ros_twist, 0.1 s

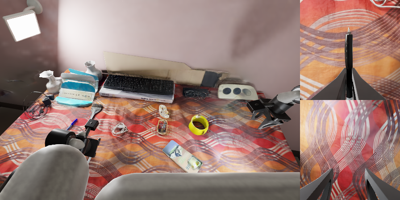R 421 -390 166, -2 21 -98, 100 8 0, 45. L 369 308 43, 34 -8 -94, -22 -97 0, 8. Base. Camera 66 58 673, 69 0 -72, 0 -100 0

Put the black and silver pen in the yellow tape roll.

right_twist: {linear: {x: 0.000, y: 0.000, z: 0.000}, angular: {x: 0.00, y: 0.00, z: 0.00}}
right_gripper: {position: 0.044}
left_twist: {linear: {x: 0.028, y: -0.140, z: 0.079}, angular: {x: 0.00, y: -0.22, z: -0.16}}
left_gripper: {position: 0.004}
cmd_vel: {linear: {x: 0.000, y: 0.000}, angular: {z: 0.00}}
